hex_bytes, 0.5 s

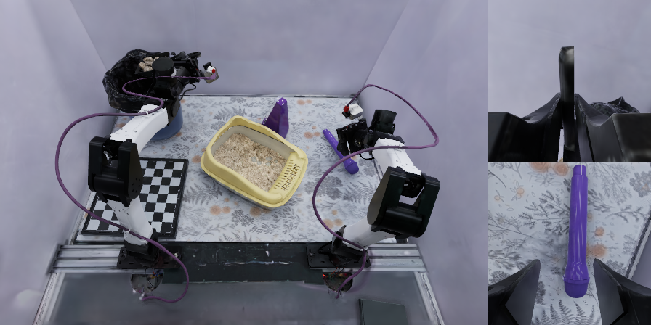R 392 756 573, -18 68 71, 92 -15 37, 58. L -190 535 763, 31 -1 95, 24 97 -7, 12. Camera 887, 1 84 54, 100 -2 0

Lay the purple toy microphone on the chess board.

6BB8BD9268067C48954E77267A87C493A7FC42DFFF
